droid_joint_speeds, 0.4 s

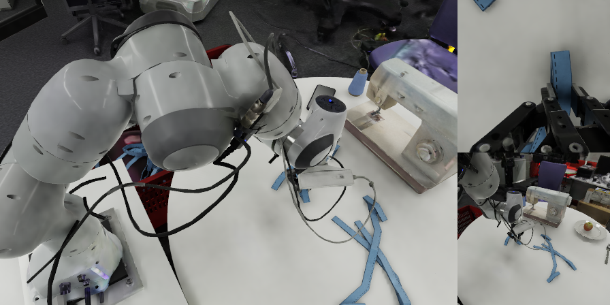R joints -33 41 25 -111 -30 147 -53, 603 -81 30, 0 0 -100, -91 42 0, 20. Camera 144 -432 843, 31 55 -77, 87 -49 0

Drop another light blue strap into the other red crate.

[-0.07, -0.42, 0.24, -0.02, 0.31, -0.38, -0.10, 1.00]
